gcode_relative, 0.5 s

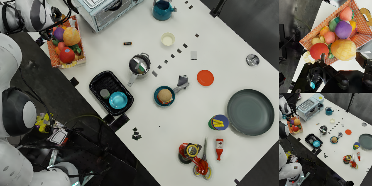R 572 362 222, 4 0 -100, 98 17 3, 80. Camera 306 -243 1179, 20 11 -97, 49 -87 0

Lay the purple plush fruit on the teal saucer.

G91 G1 X14.6 Y33.9 Z-6.4 A0.3 B-0.2 C-6.4 S79.9
